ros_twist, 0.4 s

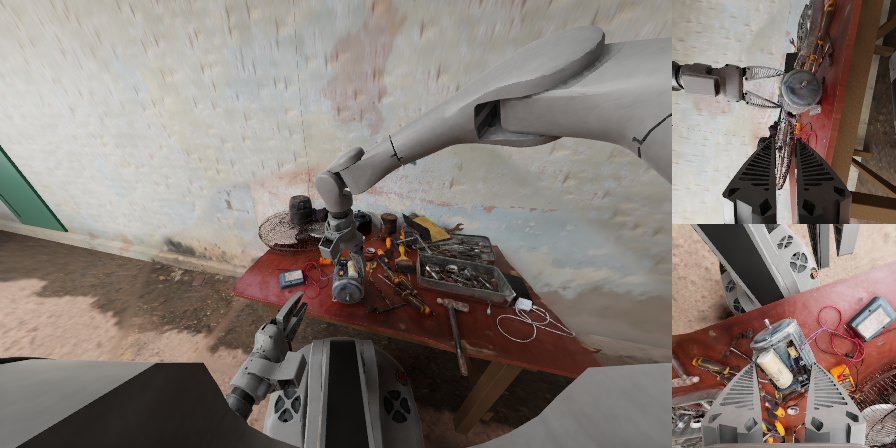R 270 -21 126, 22 -15 -96, 53 85 -1, 96. L 156 130 91, 95 -31 0, -6 -17 -98, 36. Base. Camera -244 23 561, 89 0 -46, 1 -100 0

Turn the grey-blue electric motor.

right_twist: {linear: {x: -0.002, y: -0.001, z: -0.008}, angular: {x: 0.01, y: 0.01, z: -0.02}}
right_gripper: {position: 0.095}
left_twist: {linear: {x: 0.000, y: 0.000, z: 0.000}, angular: {x: 0.00, y: 0.00, z: 0.00}}
left_gripper: {position: 0.037}
cmd_vel: {linear: {x: 0.000, y: 0.000}, angular: {z: 0.000}}
